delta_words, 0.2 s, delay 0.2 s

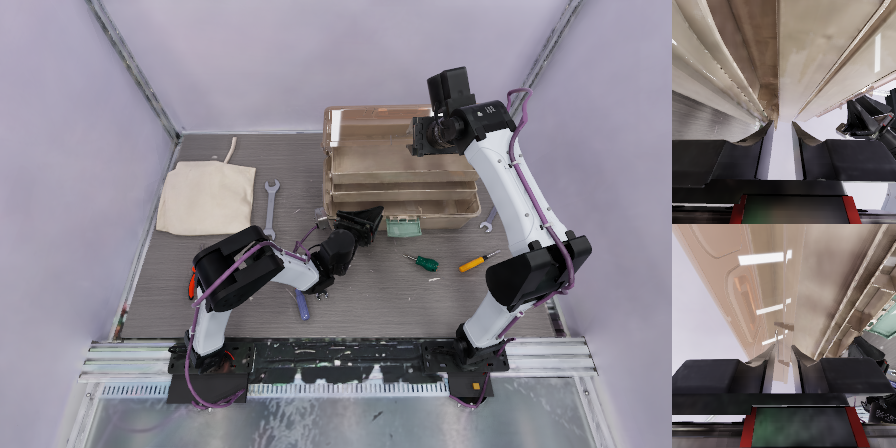R 172 564 548, 2 77 64, 3 64 -77, 26. L 98 732 448, 41 11 91, -5 -99 14, 29. Camera 864, -1 87 49, 100 1 0

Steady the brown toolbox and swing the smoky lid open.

R left 3 up 11 away 57 tipaway 4 cw 3 tipleft 2 open 22 L left 7 down 29 near 4 tipnear 3 tipleft 5 open 1
